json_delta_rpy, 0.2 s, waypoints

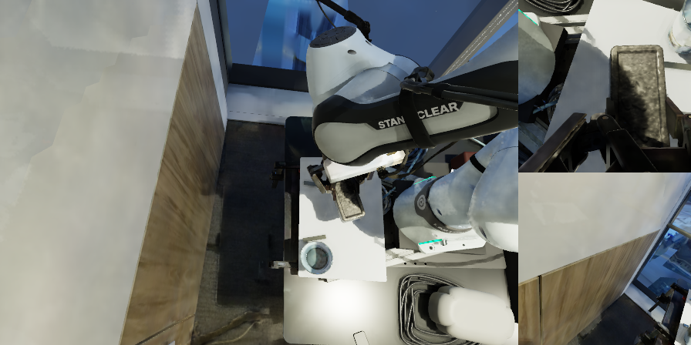R 218 -12 160, -27 43 -86, 94 32 -13, 47. Camera 391 173 838, 2 -30 -95, -100 -8 0

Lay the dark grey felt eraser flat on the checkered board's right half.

{"arm": {"position": {"x": -17.1, "y": -37.5, "z": -40.9}, "rotation": {"roll": -1.0, "pitch": 1.0, "yaw": -13.6}, "grip": 0.08}}
